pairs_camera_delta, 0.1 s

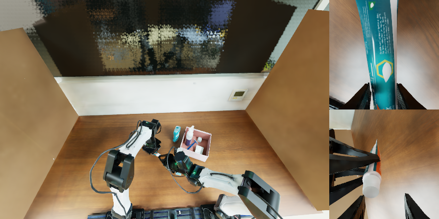R -19 300 764, -74 -4 68, 42 76 50, 38. L -67 275 802, 11 77 63, 62 -54 56, 25. Camera 897, 1 -70 -71

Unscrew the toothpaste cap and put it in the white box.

R: position x=-4 y=-12 z=+3 rotation rx=-0.4 ry=+0.1 rz=+2.3 grip=+1 | L: position x=+3 y=+1 z=-1 rotation rx=-0.3 ry=+0.6 rz=-0.4 grip=-11
